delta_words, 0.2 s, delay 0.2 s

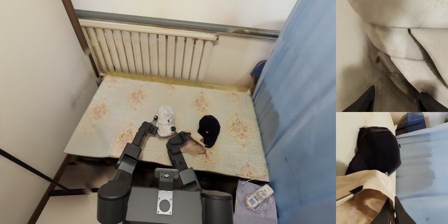R 178 1062 632, 79 21 58, 28 -96 -4, 4. L -92 1179 735, 21 90 37, 88 0 -48, 49. Camera 1204, 2 79 62, 100 -2 0

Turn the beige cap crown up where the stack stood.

R left 2 up 24 away 6 ccw 8 close 4 L left 8 up 36 near 27 tipaway 2 cw 3 tipright 5 open 1
